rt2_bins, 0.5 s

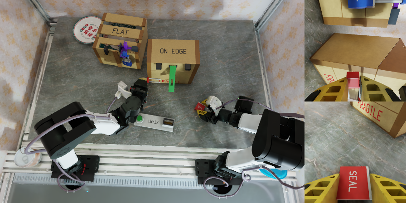R 264 -241 15, 45 76 -47, 87 -50 1, 39. L 349 23 99, 94 -26 -22, 22 -1 98, 15. Camera 10 -29 844, 32 2 -95, 3 -100 -1

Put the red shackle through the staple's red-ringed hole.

0 131 127 128 128 130 129 255 128 128 128 129 128 128 255
